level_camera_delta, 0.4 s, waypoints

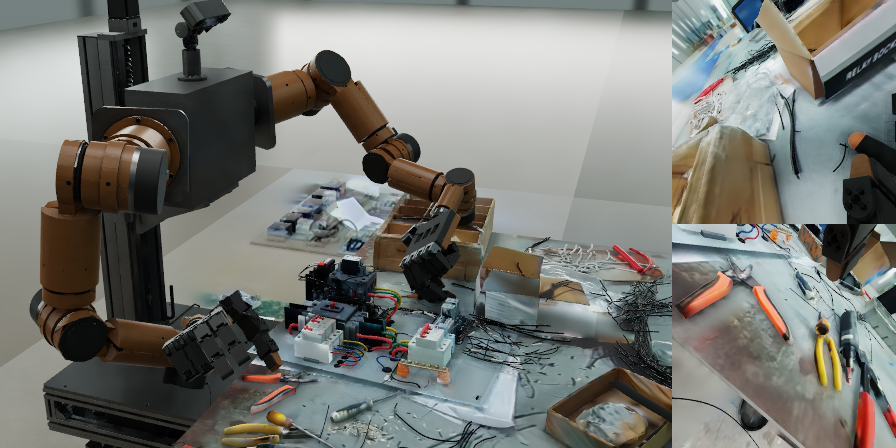R -142 738 1247, 74 61 -28, 34 2 94, 150, tips -94 -46 167, -184 -207 115, -160 -231 111, -37 -90 44, -19 -109 35. L 258 824 1773, 51 86 1, 2 0 -100, 47, tips -97 75 148, -100 121 152, -78 141 150, -37 91 43, -19 109 35. Camera 849, 0 34 94, 100 0 0

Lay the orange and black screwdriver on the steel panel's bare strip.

Rt500500500i501501501m500500500l500500499 L505501500500500500499t500500500i500500500m500500500r500500500l500500500
